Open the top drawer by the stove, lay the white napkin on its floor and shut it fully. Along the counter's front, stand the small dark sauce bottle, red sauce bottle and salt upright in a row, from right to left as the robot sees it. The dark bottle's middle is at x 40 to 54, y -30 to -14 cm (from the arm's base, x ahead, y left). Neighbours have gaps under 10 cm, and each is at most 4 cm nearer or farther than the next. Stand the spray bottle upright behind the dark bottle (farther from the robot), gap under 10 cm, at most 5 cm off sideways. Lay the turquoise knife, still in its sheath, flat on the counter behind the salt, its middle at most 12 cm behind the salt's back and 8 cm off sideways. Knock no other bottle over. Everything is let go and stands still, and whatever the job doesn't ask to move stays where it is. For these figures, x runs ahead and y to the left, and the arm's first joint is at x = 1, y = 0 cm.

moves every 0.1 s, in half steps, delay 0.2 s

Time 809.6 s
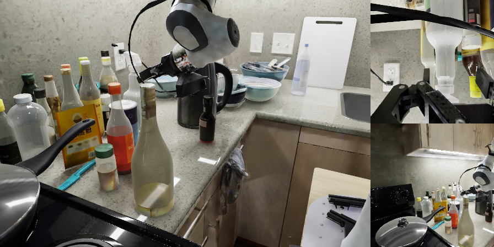C524 R467556466430546555438501421064e551456355

R500498496
R500498496
R500496496
R500496496
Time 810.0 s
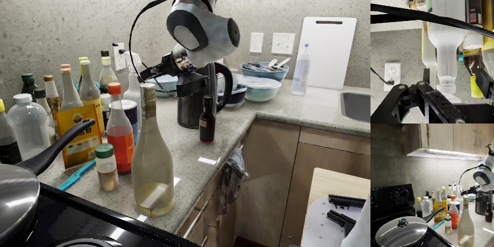C524 R467556467430546555438501421064e551456356

R502496498
R502496498
R502496498
R502496498
R502496498
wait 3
R502502498
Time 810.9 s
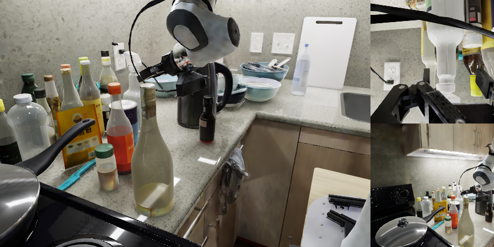C524 R467555466430546555438500421064e551456355

R502504498
R502504498
hold
hold
hold
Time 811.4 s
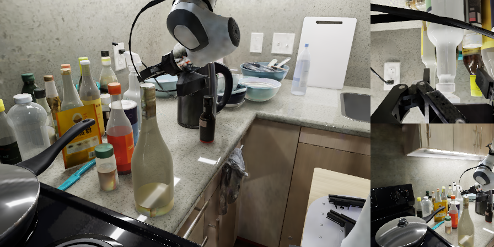C524 R467556466430546555438500421064e551456355

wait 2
R491504507
R483510514
R465522530
R448534544
R438544555
R432554560
